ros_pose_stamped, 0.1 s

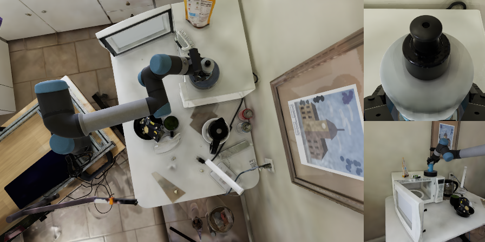R 808 180 441, 71 0 -71, 0 -100 0, 58. Camera 629 -106 1525, 1 6 -100, 97 -22 0
pose: {position: {x: 0.8075, y: 0.1803, z: 0.4406}, orientation: {x: 0.924, y: 0.001, z: 0.383, w: 0.000}}
gripper: {position: 0.0581}

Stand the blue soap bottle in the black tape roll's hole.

pose: {position: {x: 0.8075, y: 0.1801, z: 0.4402}, orientation: {x: 0.924, y: 0.001, z: 0.383, w: 0.001}}
gripper: {position: 0.0850}
